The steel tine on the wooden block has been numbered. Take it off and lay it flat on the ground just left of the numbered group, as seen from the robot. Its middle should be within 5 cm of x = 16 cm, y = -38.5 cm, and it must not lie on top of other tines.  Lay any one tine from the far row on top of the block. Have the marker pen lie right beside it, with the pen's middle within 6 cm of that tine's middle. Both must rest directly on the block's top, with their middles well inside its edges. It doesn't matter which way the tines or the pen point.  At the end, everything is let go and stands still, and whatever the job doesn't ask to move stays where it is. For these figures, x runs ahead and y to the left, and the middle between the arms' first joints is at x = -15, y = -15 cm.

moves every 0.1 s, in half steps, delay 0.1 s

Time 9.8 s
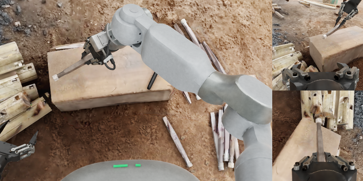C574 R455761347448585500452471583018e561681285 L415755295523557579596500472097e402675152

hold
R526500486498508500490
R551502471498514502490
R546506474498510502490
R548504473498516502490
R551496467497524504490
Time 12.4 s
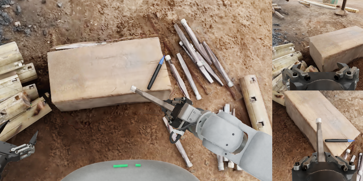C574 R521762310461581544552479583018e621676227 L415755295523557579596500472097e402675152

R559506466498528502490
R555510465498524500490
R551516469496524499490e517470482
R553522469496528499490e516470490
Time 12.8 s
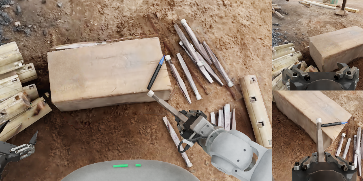C574 R532764304470582549567481572018e625671218 L415755295523557579596500472097e402675152

R549526465496524497490
R542538460494524499490
R543544466494528501490
R542542476496524499490
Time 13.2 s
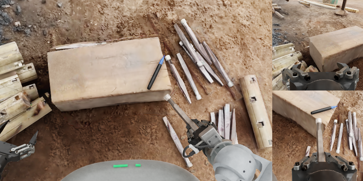C574 R542770297481584551580483558018e626668216 L415755295523557579596500472097e402675152

R535548479496524499490e494512499
R531556478494530499490e488522502
R528558474494524499490
R517562478494524501490
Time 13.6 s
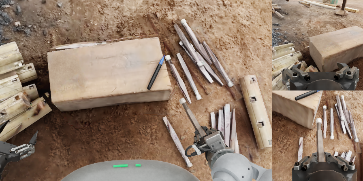C574 R550779294492585552589484542018e625672214 L415755295523557579596500472097e402675152

R521570481494528501490
R514564486496526501490
R510564489496522501490
R507568493496518501490
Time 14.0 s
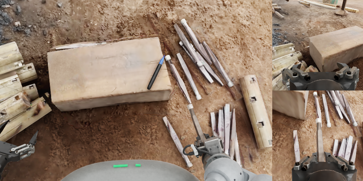C574 R554792291500587549596486525018e620679212 L415755295523557579596500472097e402675152

R507566493496514499490
R505554493498512500490
R503544494500506500490
R501538494
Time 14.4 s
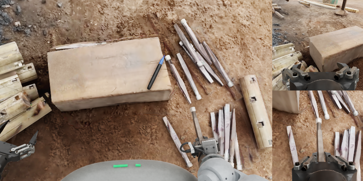C574 R556803290505588547598486516018e614686211 L415755295523557579596500472097e402675152

R501532492
R499526494
R499520496
R499518496
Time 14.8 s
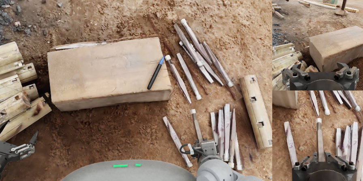C574 R557808290505588547598486516018e612689211 L415755295523557579596500472097e402675152

R497518495
R497518495
R497516495
R496510497
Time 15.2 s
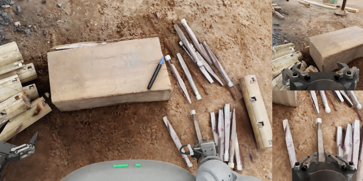C574 R557811289505588547598486516018e611690211 L415755295523557579596500472097e402675152

R496506497
R496502497
R497502495
R497502495
R496502497
R499502496
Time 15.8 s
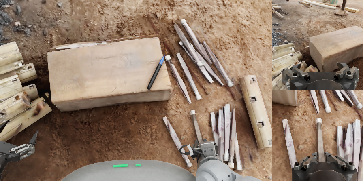C574 R557812289505588547598486516018e611690211 L415755295523557579596500472097e402675152

hold
hold
hold
hold
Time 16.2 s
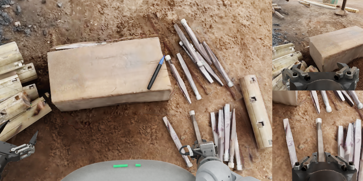C574 R557812289505588547598486516018e611690211 L415755295523557579596500472097e402675152

hold
hold
R500500500498502500514
R500500500498502500514
R500500502500500500512
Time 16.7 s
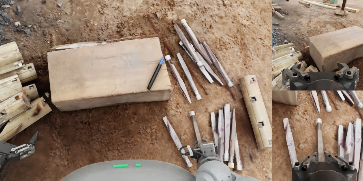C574 R557812289505588547598486516023e611690211 L415755295523557579596500472097e402675152

R500500500500500500505
R498502500
hold
hold
